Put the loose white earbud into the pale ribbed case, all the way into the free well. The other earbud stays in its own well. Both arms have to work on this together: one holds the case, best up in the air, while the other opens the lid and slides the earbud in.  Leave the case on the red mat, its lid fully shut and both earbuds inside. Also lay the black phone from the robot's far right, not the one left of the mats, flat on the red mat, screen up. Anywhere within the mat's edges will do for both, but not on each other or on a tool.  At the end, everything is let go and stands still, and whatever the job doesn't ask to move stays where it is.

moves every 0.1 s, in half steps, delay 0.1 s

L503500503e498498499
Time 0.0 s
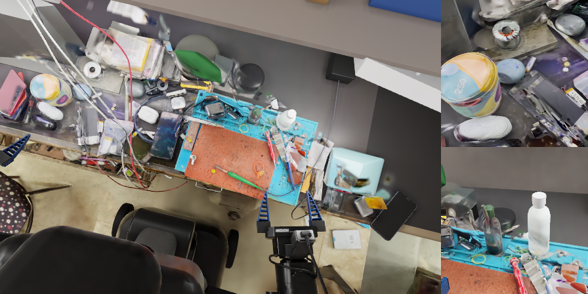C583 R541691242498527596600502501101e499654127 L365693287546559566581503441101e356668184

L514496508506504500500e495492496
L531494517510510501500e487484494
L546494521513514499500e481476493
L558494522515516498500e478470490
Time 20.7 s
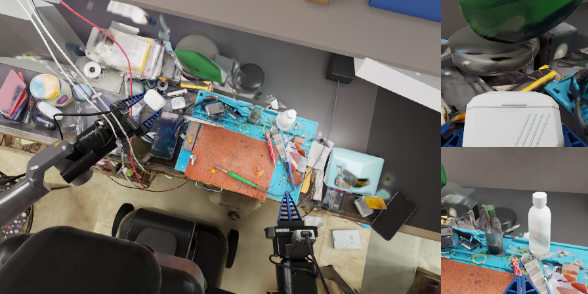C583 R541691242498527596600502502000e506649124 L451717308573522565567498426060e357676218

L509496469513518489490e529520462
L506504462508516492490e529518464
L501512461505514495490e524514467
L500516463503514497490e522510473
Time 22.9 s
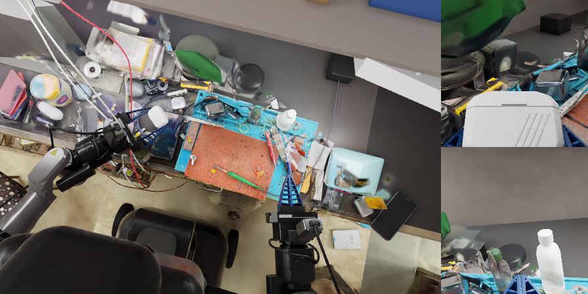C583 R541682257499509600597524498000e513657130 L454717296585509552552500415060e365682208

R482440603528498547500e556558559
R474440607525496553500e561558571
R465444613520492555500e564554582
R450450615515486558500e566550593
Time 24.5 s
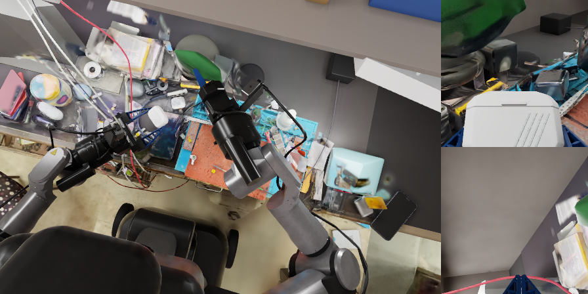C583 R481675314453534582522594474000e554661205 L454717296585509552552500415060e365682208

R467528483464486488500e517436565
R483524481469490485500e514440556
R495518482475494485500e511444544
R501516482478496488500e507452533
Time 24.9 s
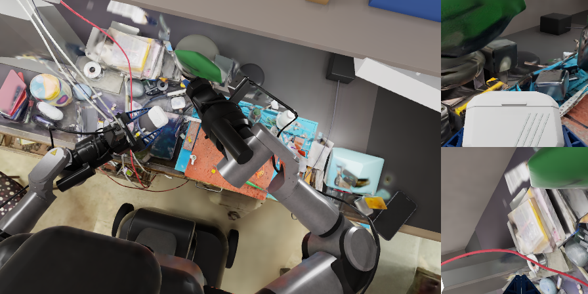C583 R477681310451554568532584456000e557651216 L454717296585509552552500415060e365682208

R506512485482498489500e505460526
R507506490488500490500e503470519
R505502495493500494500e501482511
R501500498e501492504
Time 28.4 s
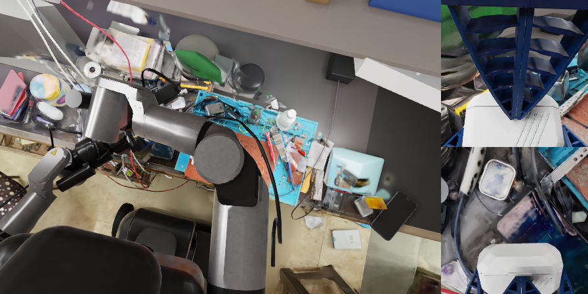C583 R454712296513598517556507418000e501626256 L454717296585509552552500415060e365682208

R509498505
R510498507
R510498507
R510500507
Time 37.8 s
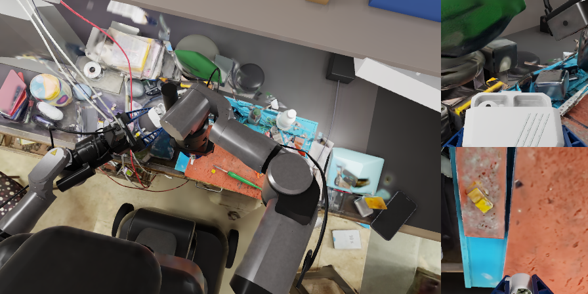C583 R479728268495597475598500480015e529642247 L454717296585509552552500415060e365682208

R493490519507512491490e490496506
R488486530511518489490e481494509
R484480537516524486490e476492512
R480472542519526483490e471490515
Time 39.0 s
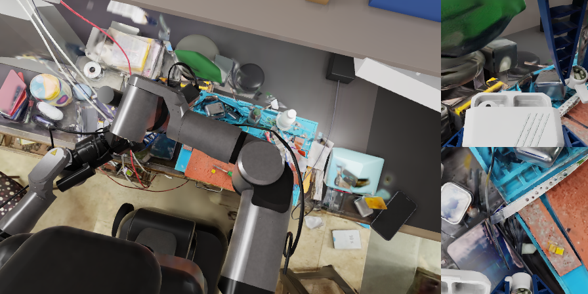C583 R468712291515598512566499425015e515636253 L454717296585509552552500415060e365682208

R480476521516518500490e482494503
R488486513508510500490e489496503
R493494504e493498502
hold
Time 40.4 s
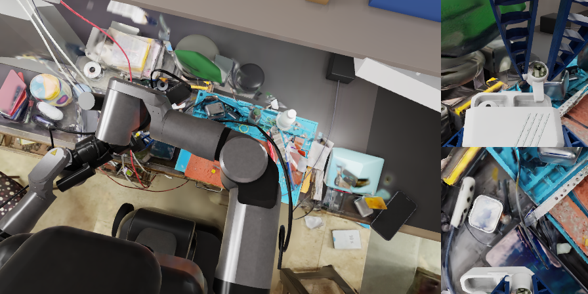C583 R463711297518596521556507417015e508633255 L454717296585509552552500415060e365682208

R497508497
R497508497
R495510495
R493510494e493488502
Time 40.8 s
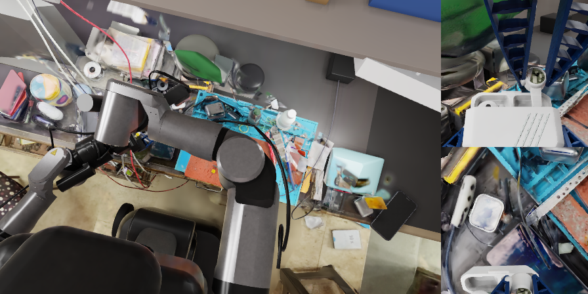C583 R462712296519596521556507418015e507633255 L454717296585509552552500415060e365682208

R495510495e493486502
R498504499
R497504497
R493506494
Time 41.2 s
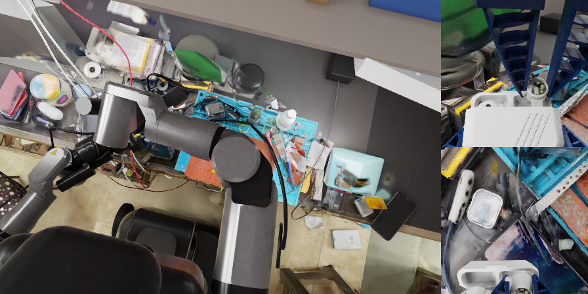C583 R461713295518596521556507417015e506632255 L454717296585509552552500415060e365682208

R495506495
R495506495
R497506497
R497506497
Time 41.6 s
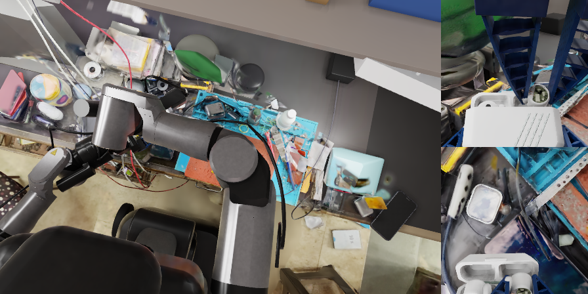C583 R460713295518596521556507418015e505632255 L454717296585509552552500415060e365682208

R497506497
R495508495e493492502
R497506495e495490503
hold
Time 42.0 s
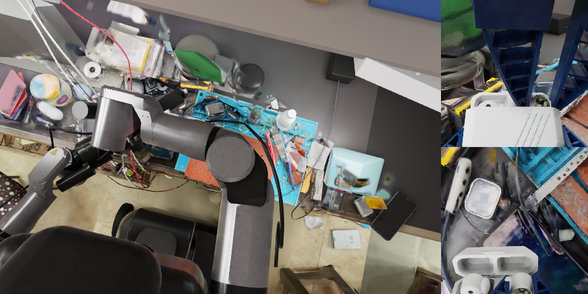C583 R459714294518596521556507417015e505632255 L454717296585509552552500415060e365682208

hold
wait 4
R500502500500500500514
R500502500500500500508
R500500500500500500505
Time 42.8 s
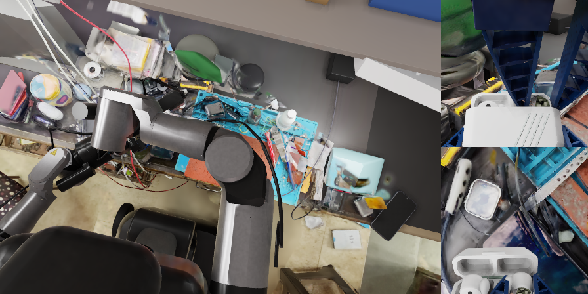C583 R459715294519596521556507418020e504631255 L454717296585509552552500415060e365682208

hold
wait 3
R507496504
R512490508
R513488512
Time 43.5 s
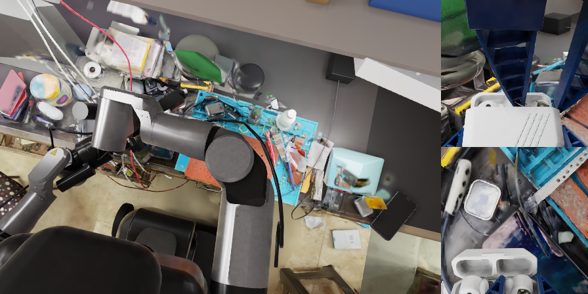C583 R460714294519596521556507418022e505631255 L454717296585509552552500415060e365682208

R508488515
R500492516
R493496519
R487498515
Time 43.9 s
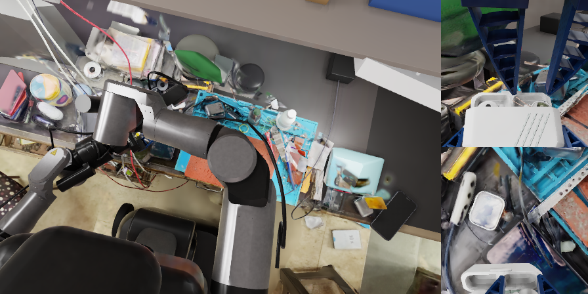C583 R461713297519596521556507418022e505630255 L454717296585509552552500415060e365682208

R486498505
R487500496
R487500494
R491498495
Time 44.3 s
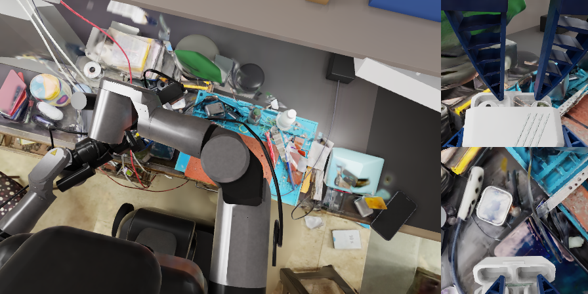C583 R459713297519596521556507418022e503630255 L454717296585509552552500415060e365682208

R495498496
hold
R501496502496500507500
R503496503493500510500
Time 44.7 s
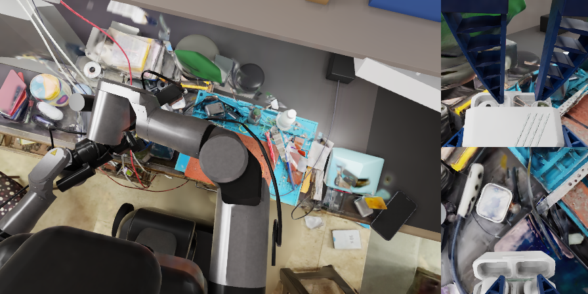C583 R458713297517596520557507418022e503630255 L454718296585509552552500415060e365682208

R507496504492500512500e523490500
R507498504493500510500e520490501
R512494508494500507500
R509494507496500507500
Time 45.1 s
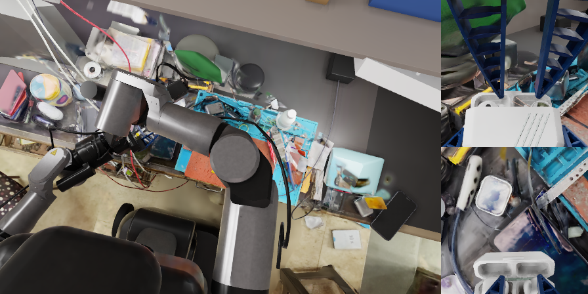C583 R459712298511598515556507418022e507629255 L454718296585509552552500415060e365682208

R509490511489500518500
R516488511482498526500
R519490514488502520500
R509496507496504507500
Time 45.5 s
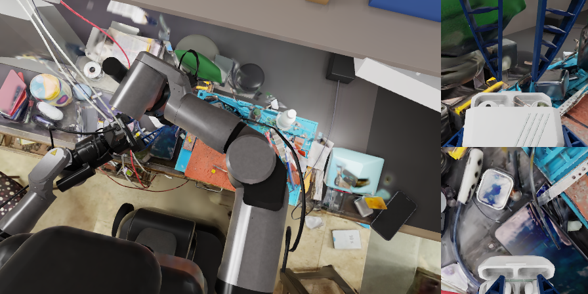C583 R461710299499600508557507418022e512629255 L454718296585509552552500415060e365682208

hold
hold
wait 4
R505508505493498510500
R509514511486498521500
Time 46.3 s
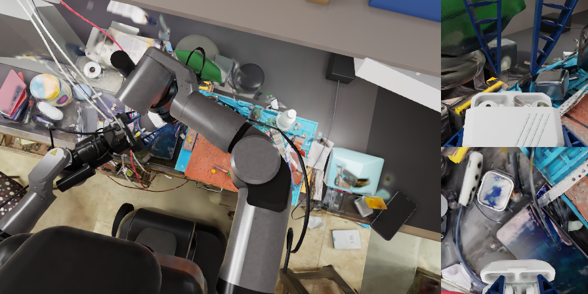C583 R461710300496600505557507418022e513630255 L454718296585509552552500415060e365682208

R513522514483502524500
R509526511483502522500
R501530504490502514500
R498530501
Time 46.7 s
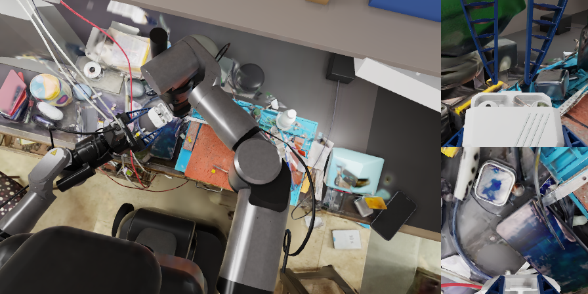C583 R463715302480598494556507417022e513634254 L454718296585509552552500415060e365682208

R494520498
R497522497
R497526497
R494514492
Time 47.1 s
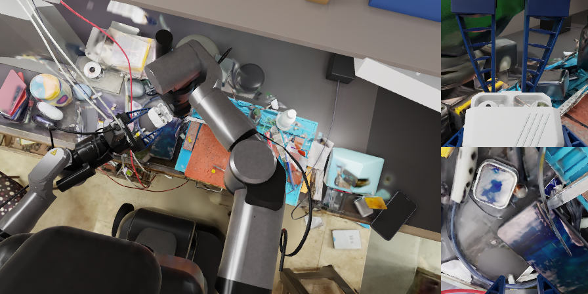C583 R462719302479598494555507417022e512636254 L454718296585509552552500415060e365682208

R492494492
R492480492
R492476492
R488476490
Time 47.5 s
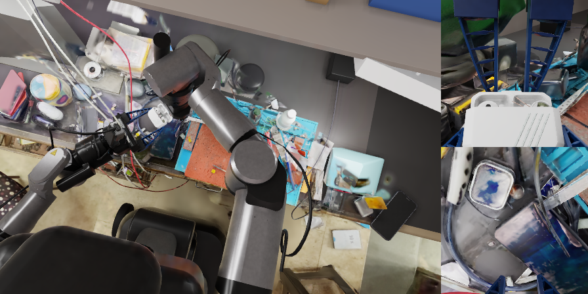C583 R462718301480598495555507417022e512636253 L454718296585509552552500415060e365681208

R486478492
R489480495
R491482495
R491486493
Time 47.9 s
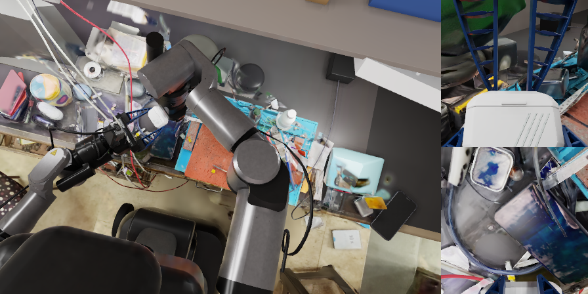C583 R459714299480598494556507417022e513635254 L454718296585509552552500415060e365682208

R491490493
R493494496
R494496498
R500486500
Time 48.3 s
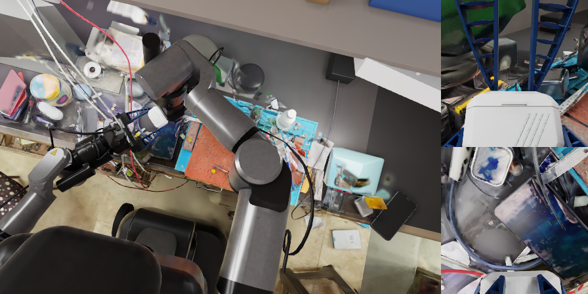C583 R459713299480598494555507417022e514634254 L454718296585509552552500415060e365682208

R504476501
R507468504
R509474507
R505486505
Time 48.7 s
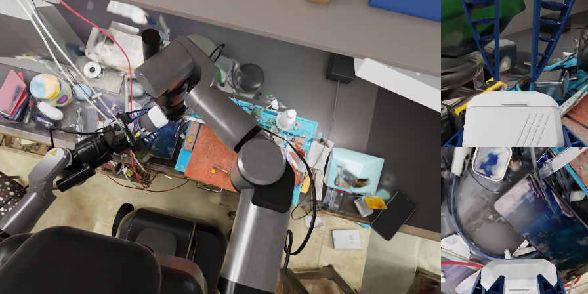C583 R459708299479598494556507417022e514632254 L454717296585509552552500414060e365682208

R503494503
R501498502
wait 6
R501500496e507504498
R502504484498496506500e521514493
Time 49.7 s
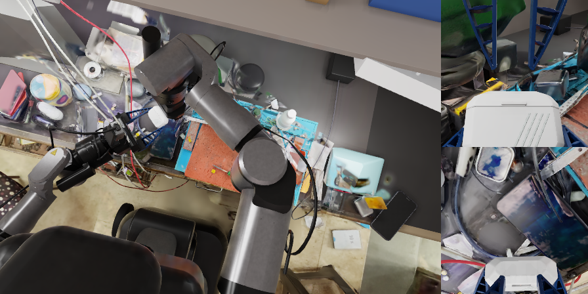C583 R460707299480598494556507417022e516633253 L454717296585509552552500414060e365682208

R504510470496494513500e540532484
R512516458495494519500e557548472
R518514449496494524500e571558462
R531510446499494527500e581566446
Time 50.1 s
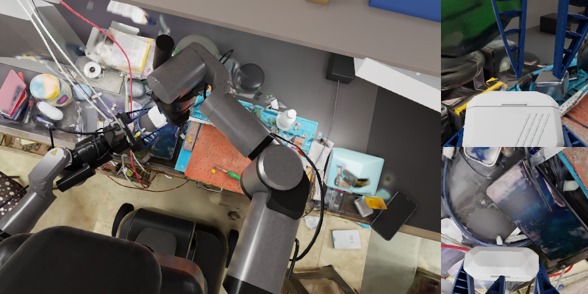C583 R461709292468594491559513421022e525640248 L454717296585509552552500414060e365682208

R547506449503496526500e588570429
R566502450509498521500e589568413
R582500450514500516500e588562398
R597500448520502510500e586552385
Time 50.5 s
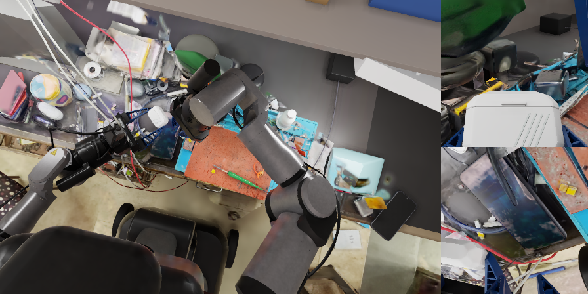C583 R471708284456590495560526424022e540650236 L454717296585509552552500414060e365682208

R609500445520504501500e577538378
R614498440521504493500e567524378
R611496437520502487500e557510383
R603496437519498483500e547498391
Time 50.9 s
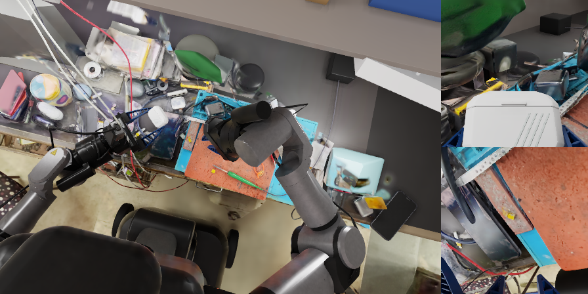C583 R492707274456589510559537429022e554657214 L454717296585509552552500414060e365682208

R589496440516498480500e536490406
R571494447512498480500e527486425
R551496458509496484500e517486445
R530498473505498491500e510492465
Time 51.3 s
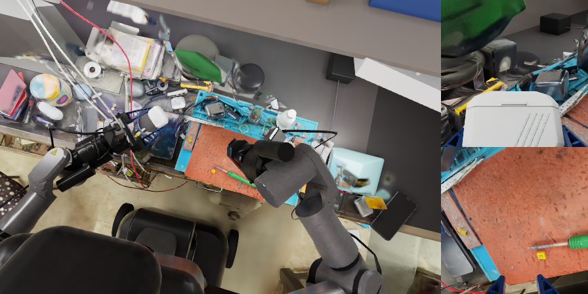C583 R509705263469593520567536435022e561655196 L454717296585509552552500414060e365682208

R512500487e504496485
R504502495
hold
hold
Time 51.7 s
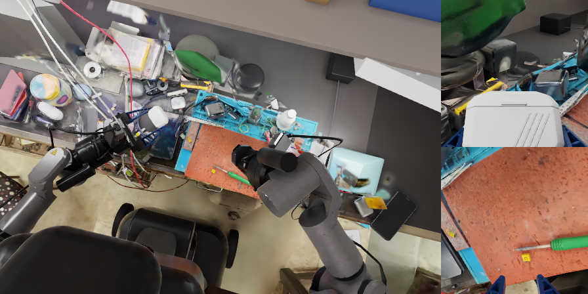C583 R511705261471593521567536435022e562654193 L454717296585509552552500414060e365682208

hold
R505504495e501498496
R519512491498502501500e505494483
R538524483495504503500e510488465
R559536473493506504500e513480447
R579544462493508504500e514470433
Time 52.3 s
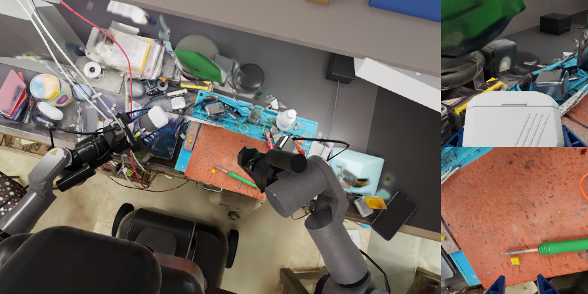C583 R517709259469593519566536434022e564651186 L454717296585509552552500414060e365682208

R598548453496510501500e515460425
R615548445497512497500e513448423
R630546436497512495500e512438427
R641538433499510489500e509428436
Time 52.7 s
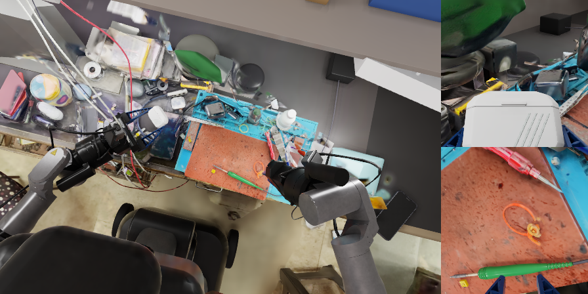C583 R539717250470593521563536431022e567642173 L454717296585509552552500414060e365682208

R650530430498510483500e507424446
R653522428500506479500e505422460
R650512432501502475500e504422472
R642504438499498473500e502426484
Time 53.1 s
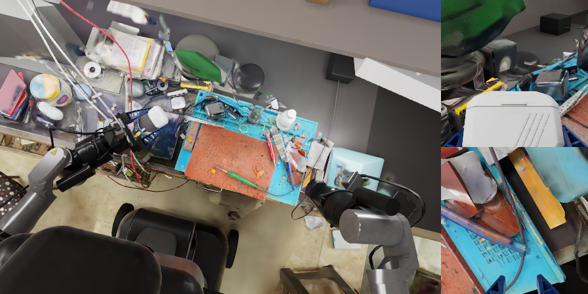C583 R565721239481595524565530430022e568629165 L454717296585509552552500414060e365682208

R630496445499496473500e501434496
R614492455499496475500e501446502
R591492463498494479500e502458507
R567492475498494485500e502470509
